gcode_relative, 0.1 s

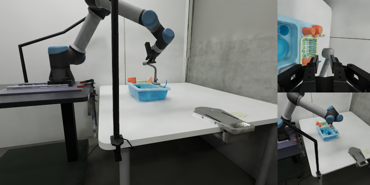R 618 -27 301, -13 86 -50, -8 50 86, 26. Camera 254 -1027 290, 27 94 -23, 96 -28 1

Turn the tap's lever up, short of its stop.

G91 G1 X14.8 Y1.6 Z-21.3
